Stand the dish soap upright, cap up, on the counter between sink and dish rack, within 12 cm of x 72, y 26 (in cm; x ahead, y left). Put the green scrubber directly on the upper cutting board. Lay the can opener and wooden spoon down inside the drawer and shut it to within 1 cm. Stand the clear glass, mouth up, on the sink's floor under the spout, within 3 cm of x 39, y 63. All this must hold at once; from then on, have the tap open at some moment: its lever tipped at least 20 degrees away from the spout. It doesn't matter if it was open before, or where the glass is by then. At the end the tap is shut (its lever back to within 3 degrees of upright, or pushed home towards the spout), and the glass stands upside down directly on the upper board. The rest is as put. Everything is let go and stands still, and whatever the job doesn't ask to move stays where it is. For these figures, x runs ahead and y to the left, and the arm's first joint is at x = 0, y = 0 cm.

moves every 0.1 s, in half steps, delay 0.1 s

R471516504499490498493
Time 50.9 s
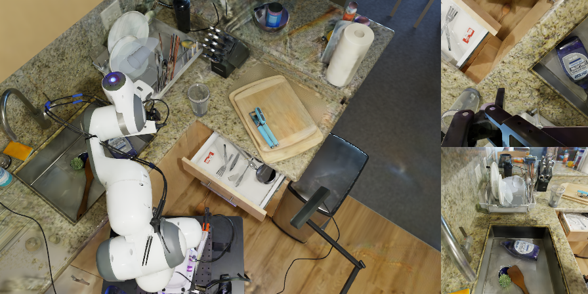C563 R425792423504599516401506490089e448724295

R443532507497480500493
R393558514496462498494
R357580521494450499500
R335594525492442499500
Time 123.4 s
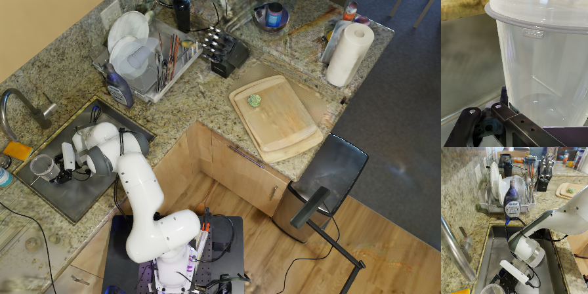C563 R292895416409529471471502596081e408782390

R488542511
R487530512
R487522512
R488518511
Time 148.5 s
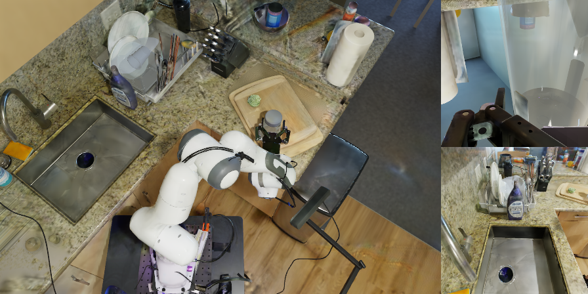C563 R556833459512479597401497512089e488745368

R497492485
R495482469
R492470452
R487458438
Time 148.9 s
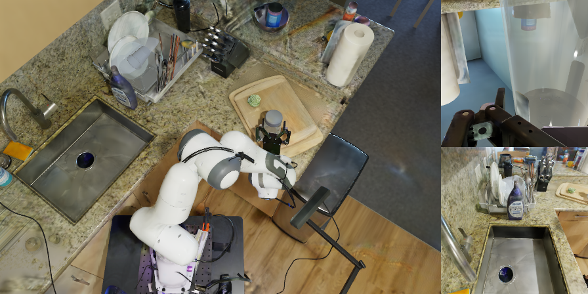C563 R557834457513480597401497513089e488745367

R478440422e468450456
R469426411e461440444
R466430420503494500500
R464438437503494500500
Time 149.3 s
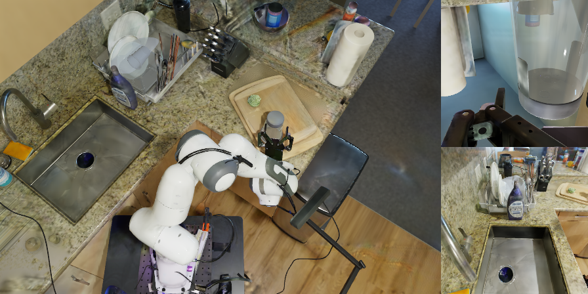C563 R558828446514481597401497514089e485741363

R466454460503494500500
R468468476503494500500
R472478488502494499500
R472482493502494499500
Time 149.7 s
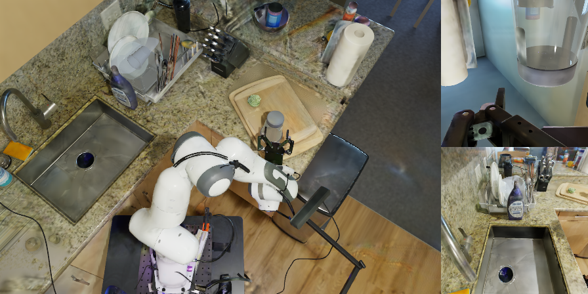C563 R557824442515480597401497514089e483737360

R475482493502494499500
R475482493502494499500
R480482493
R487484492
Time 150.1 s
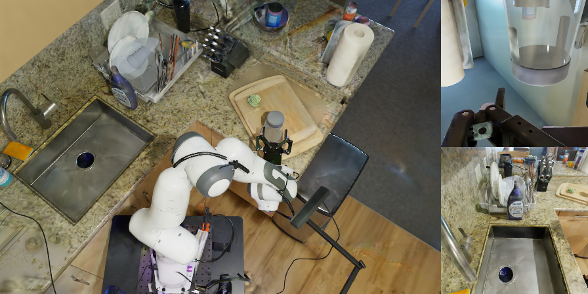C563 R554824442513480597401496512089e483736359

R495490494
R499496496
hold
R504506499
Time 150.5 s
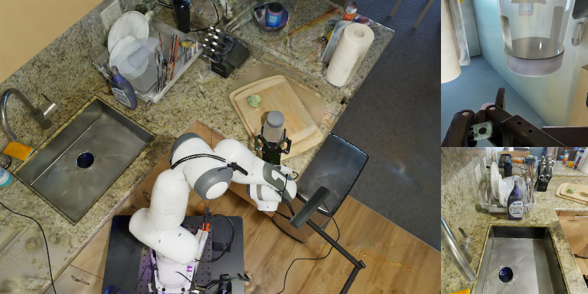C563 R553822441512479597401496512089e482735357

R504506499
R504504499
R503504500
R504504502
R502504503
R502504503
R502504503
R502504503
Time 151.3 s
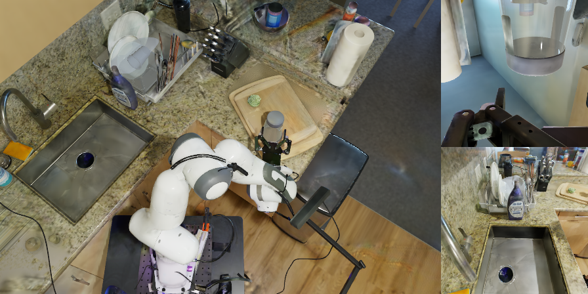C563 R554822441512479597401497512089e482735357

R502504503
R501504504
R501504504
R502504503
R504504502
R504504502
R503504500
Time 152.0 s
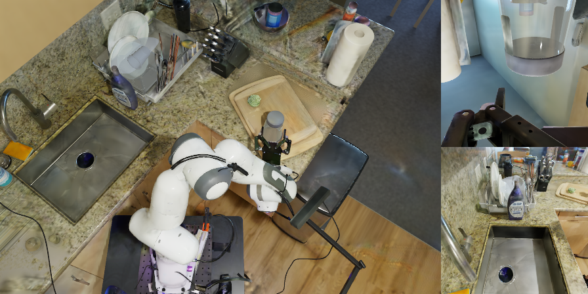C563 R553822441512479597401497512089e482735357

R501504502
hold
hold
hold
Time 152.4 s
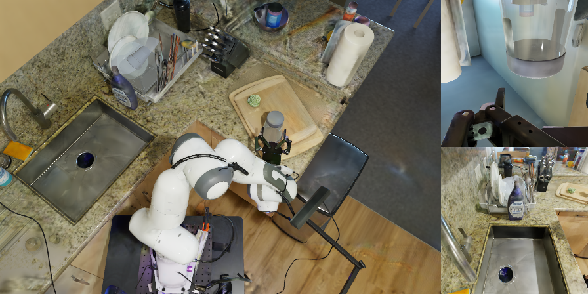C563 R554822441512479597401497512089e482735358

hold
hold
hold
hold
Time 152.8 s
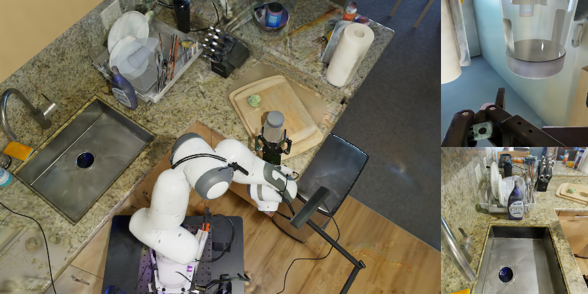C563 R554822442512479597401497512089e482736358

hold
hold
hold
hold
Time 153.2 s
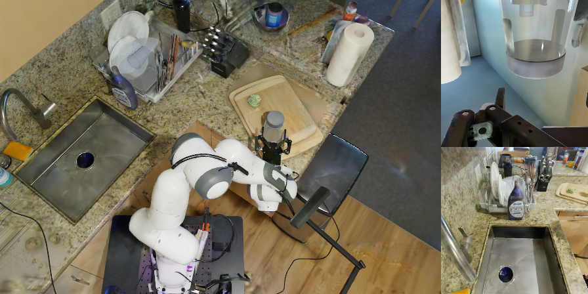C563 R554822442512479597401497512089e482736358

hold
hold
hold
hold
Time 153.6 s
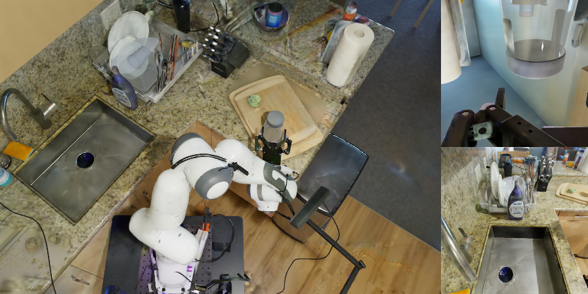C563 R554822442512479597401497512089e482736358

done
